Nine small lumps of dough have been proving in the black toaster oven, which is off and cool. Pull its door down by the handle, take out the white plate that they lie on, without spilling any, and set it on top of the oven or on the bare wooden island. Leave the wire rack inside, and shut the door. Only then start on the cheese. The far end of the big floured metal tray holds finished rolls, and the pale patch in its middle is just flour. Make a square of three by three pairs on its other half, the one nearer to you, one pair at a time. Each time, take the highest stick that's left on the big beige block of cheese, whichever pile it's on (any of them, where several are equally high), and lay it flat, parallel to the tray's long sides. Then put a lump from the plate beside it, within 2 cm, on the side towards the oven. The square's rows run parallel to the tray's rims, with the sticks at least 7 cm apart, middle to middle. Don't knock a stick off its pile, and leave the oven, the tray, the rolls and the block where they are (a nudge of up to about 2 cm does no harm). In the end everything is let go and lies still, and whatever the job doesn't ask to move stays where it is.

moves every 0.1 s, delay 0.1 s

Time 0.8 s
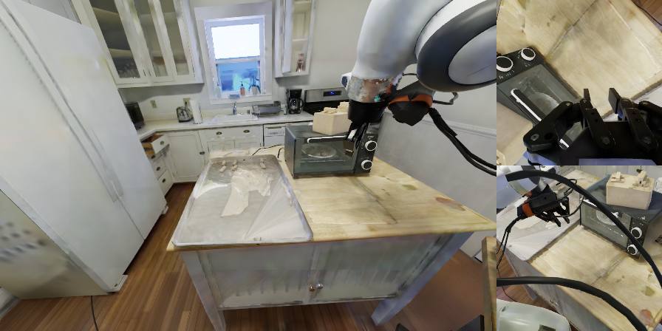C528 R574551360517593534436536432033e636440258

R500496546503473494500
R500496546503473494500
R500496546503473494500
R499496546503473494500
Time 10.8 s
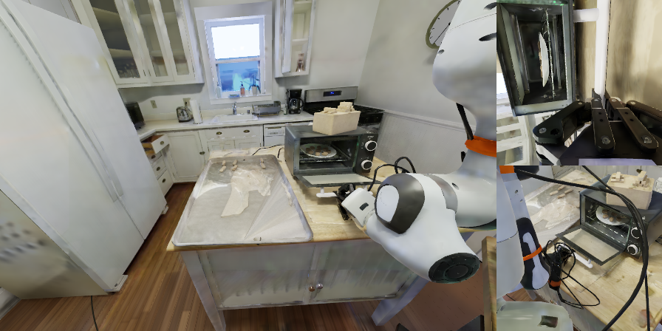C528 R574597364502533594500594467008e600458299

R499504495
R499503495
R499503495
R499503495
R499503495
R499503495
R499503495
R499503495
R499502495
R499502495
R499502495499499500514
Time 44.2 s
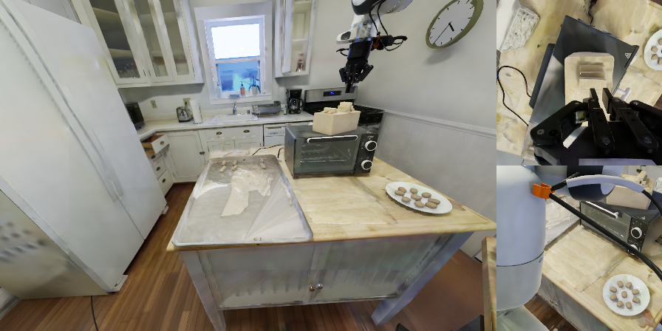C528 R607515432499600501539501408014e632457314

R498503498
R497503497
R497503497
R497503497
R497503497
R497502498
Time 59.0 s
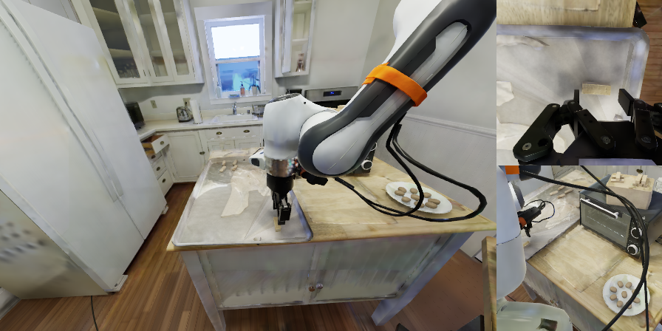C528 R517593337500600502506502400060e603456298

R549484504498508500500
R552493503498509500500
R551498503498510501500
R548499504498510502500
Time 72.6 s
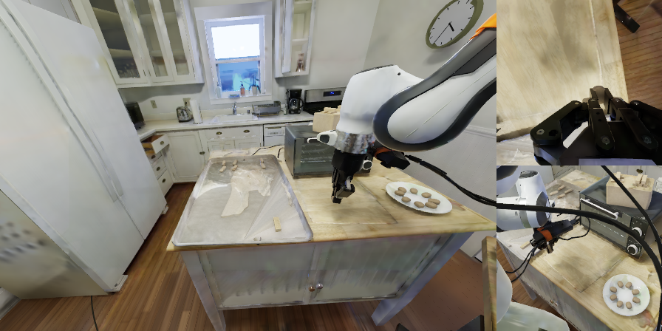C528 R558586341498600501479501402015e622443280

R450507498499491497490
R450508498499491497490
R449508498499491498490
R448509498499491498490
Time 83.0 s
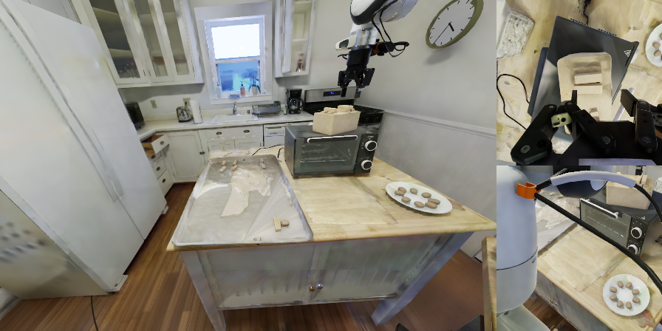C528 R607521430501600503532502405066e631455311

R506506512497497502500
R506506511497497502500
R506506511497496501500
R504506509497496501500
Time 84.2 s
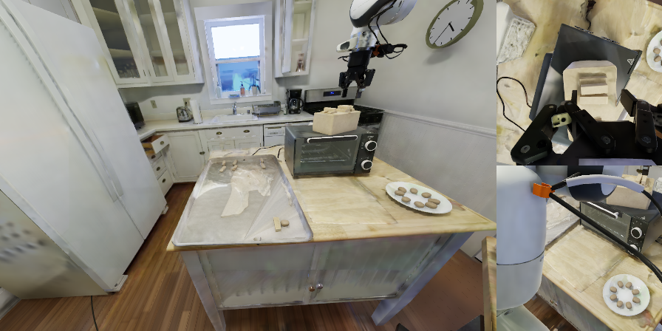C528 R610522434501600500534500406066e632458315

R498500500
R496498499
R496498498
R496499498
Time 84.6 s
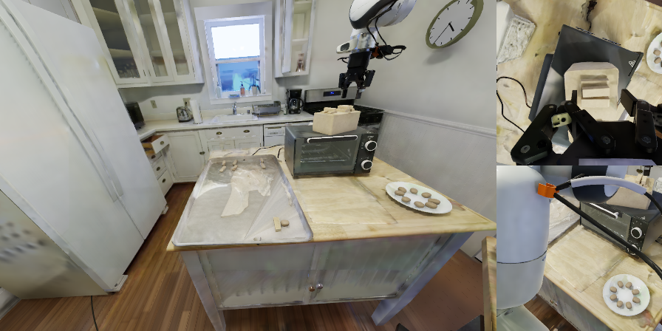C528 R610522435501600500535500406066e632459317

R498500498
R499500498
hold
hold
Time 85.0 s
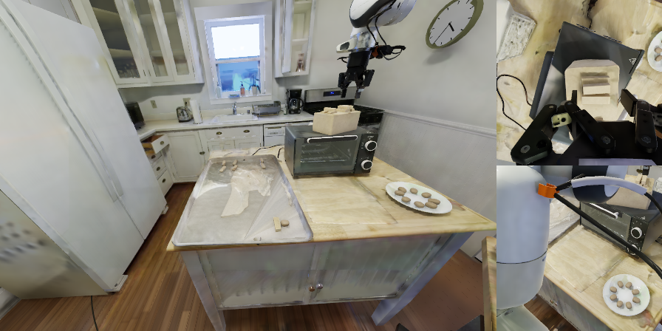C528 R610522435499600500535500406066e632459317

hold
R501508498500499499500
R501514498
R501518498500497499500
R501519500501497499500
R501517502502497500500
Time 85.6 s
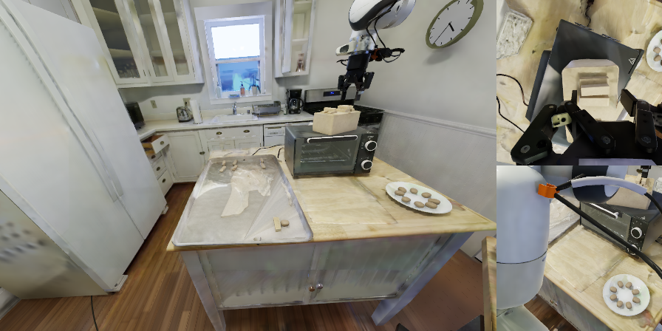C528 R610526433500600498536499407066e632459317

R501514502502498500500
R501513502502498500500
R501512502502498499500
R500512502502498499500
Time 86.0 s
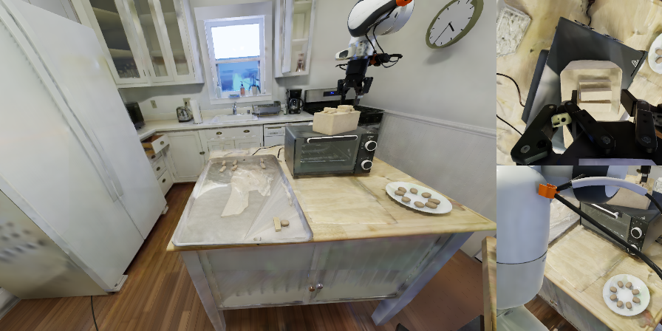C528 R610529433499600498538498407066e632459317

R500509502502498499500
R501506502502498499500
R501504503
R502503503
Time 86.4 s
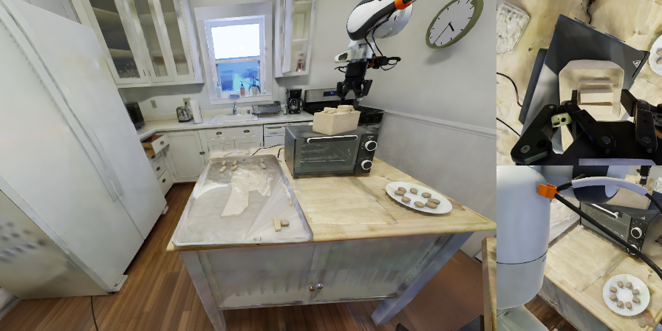C528 R609531433499600498539498408066e632459317

R502503503
R502503503
R502502502
R502501501
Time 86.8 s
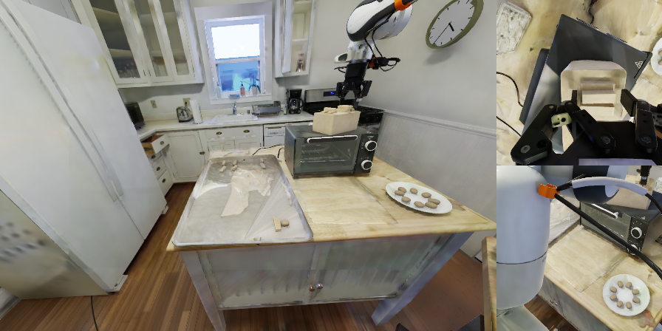C528 R609532434499600499539499408066e632459317

R502499500
R502498499
R503498499
R502498499
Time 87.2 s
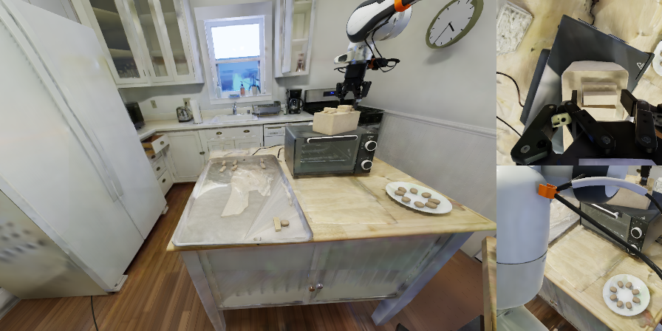C528 R609532434500600500540500408066e632459316

hold
hold
hold
hold
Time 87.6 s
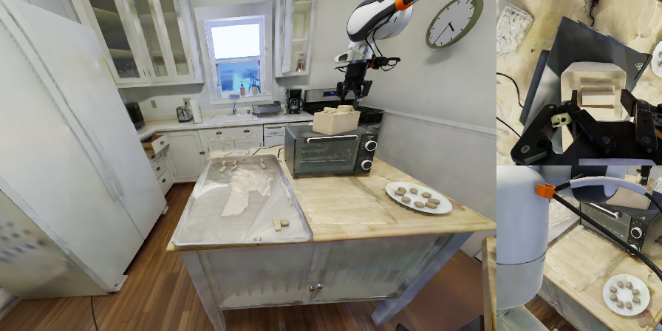C528 R610532434500600500540500408066e632459316

hold
R500500500500501500460
R500500500500501500460
R500500500500501500460
R500500500500501500460
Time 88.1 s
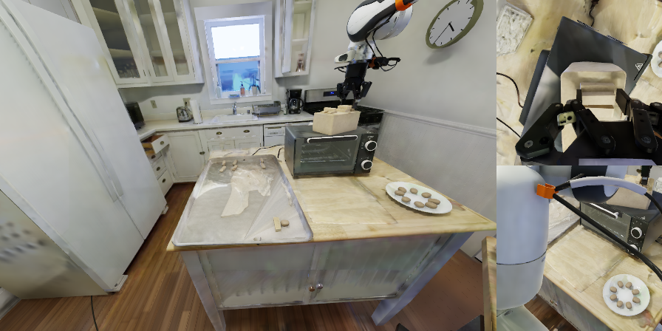C528 R610532434500600500540500408047e632459316

R500500500500501500460
R500500500500501500460
R500500500500501500460
hold
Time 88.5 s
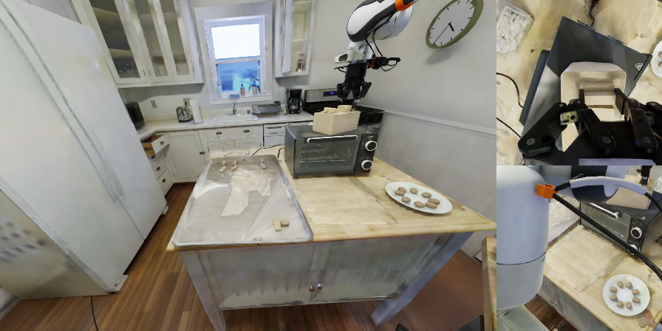C528 R610532434500600500540500408047e632459316

hold
hold
hold
hold
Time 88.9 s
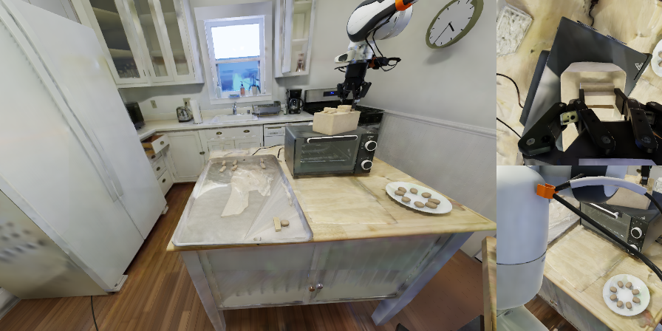C528 R610531434500600500539500408047e632458315

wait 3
R499486500
R498471499
R489465492
R479464485
R468475478499502500490
R461486473
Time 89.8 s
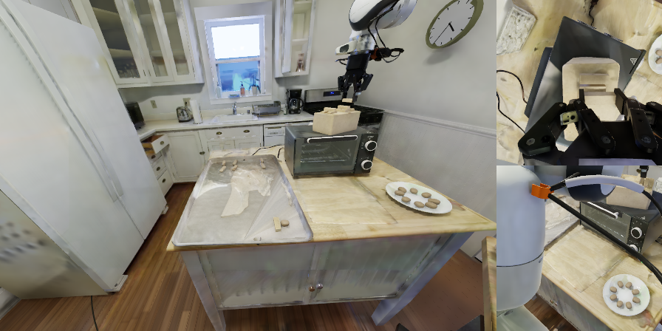C528 R607523432500600501539501408047e632457314

R458495470498503500490
R459500467498504500490
R461502467499504500490
R462502468499504500490
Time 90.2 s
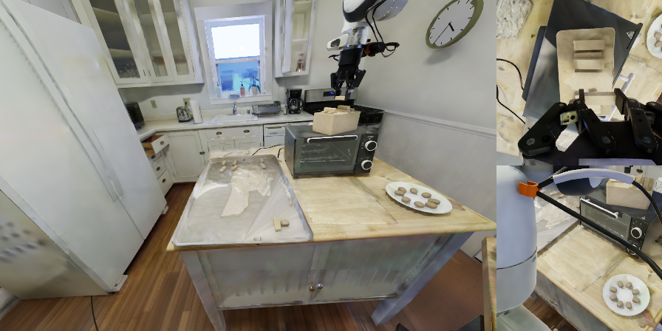C528 R593521423500600500535500406047e629454309

R462503469500504500490
R462504469500504500490
R462507469500504500490
R463509470500504501490
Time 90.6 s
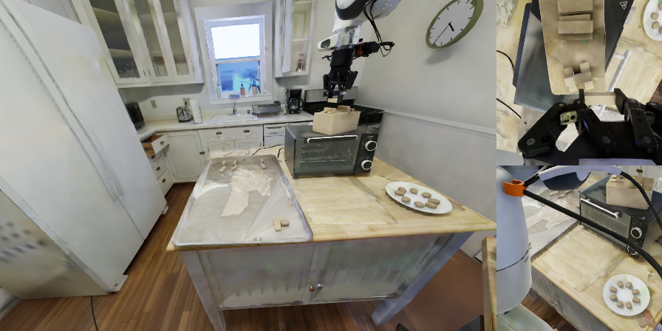C528 R581522414501600500532499405047e627451304

R464512470501504501490
R465514471501504501490
R466517470500504501490
R467519470500504501490
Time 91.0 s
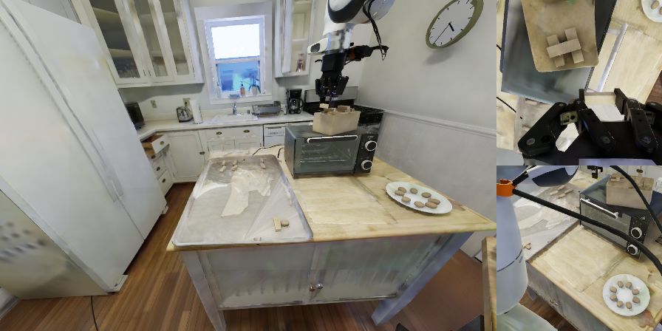C528 R570527406501600500528500404047e625449300

R468521472500504501490
R469523473500504501490
R470525473500505501490
R472526474501505501490
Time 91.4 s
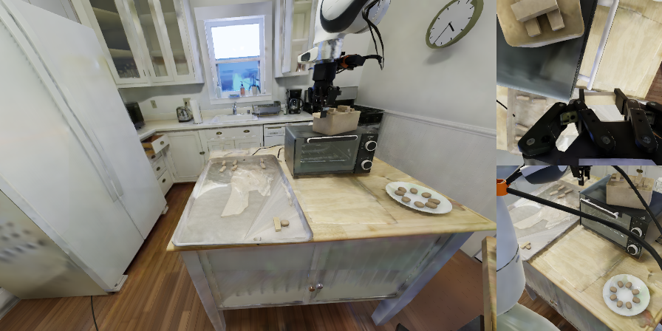C528 R560534397501600499524499403047e623448297

R473528475501504501490
R474528476501504501490
R475529476501504500490
R475529477501504500490
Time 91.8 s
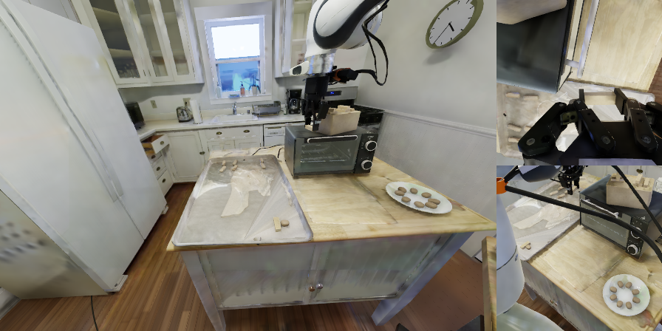C528 R552544389500600499520499402047e621448296

R475529478501504500490
R474530479501504500490
R474531480501504500490
R472533481501504500490
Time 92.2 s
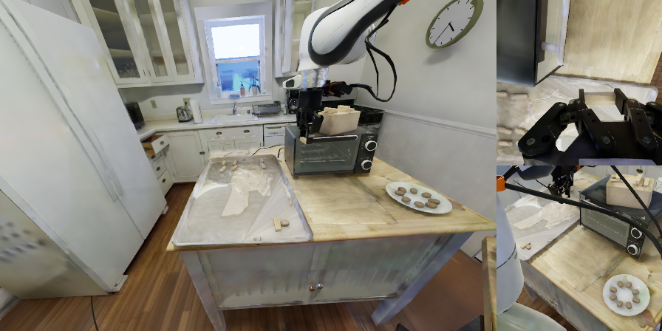C528 R545553381500600500516500401047e619448295

R471534482500504500490
R471534482500504500490
R470534483500504500490
R470534483501504500490
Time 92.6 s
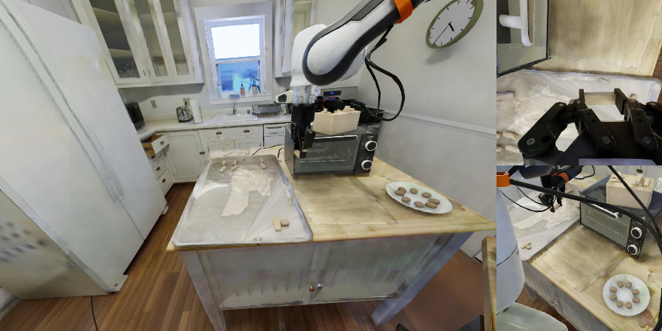C528 R538563373501600500512500401047e616450296

R469534483501504500490
R469534482500504501490
R469534482500504501490
R469535483500504500490
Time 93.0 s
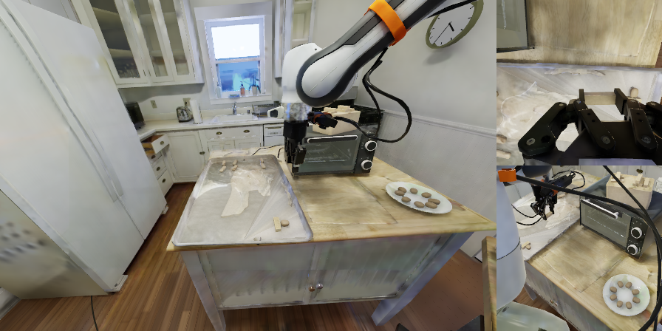C528 R530573366500600500509500400047e612452299

R469535484500504500490
R469536483500504500490
R470538485500504500490
R472540487501504500490
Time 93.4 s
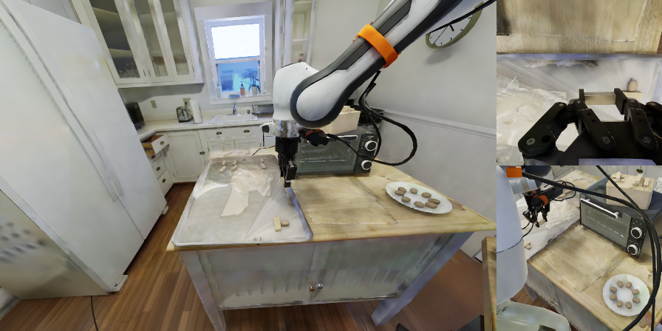C528 R524582359500600500506500400047e608455301

R477541493
R481539498
R486535502
R489524506
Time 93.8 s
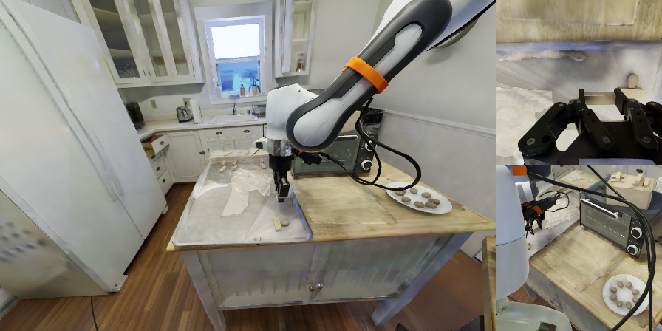C528 R519593354500600500503500400047e603460304

R490520509
R491517510
R491516511
R491516510
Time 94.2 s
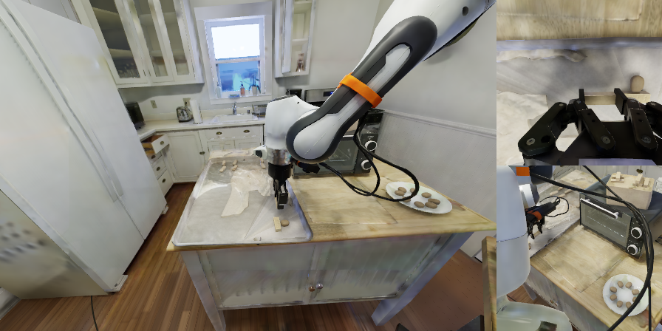C528 R518599353500600499503499400047e601462307

R491515510
R491514510
R491514510
R491514510
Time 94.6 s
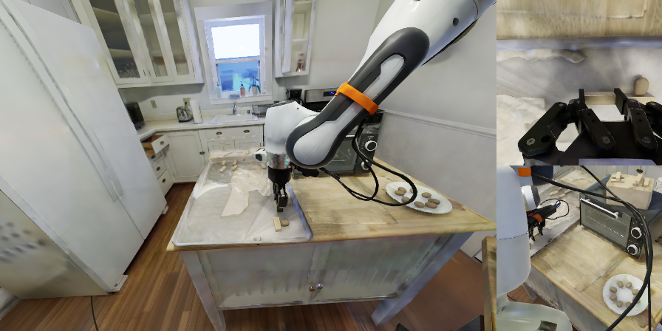C528 R518602353500600499503499400047e600464308

R492512510
R492509510
R492506510
R492505510
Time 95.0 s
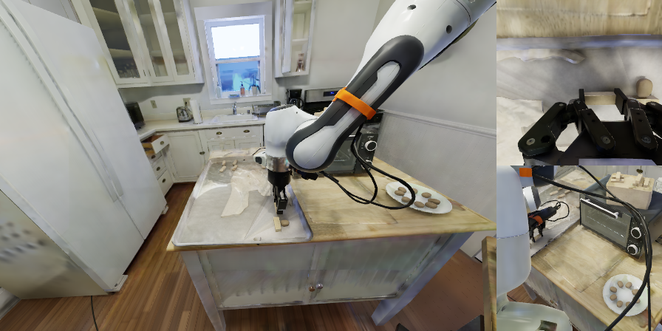C528 R518604353500600499503499400047e599465308

R493504510
R494504508
R496504506
R498503503
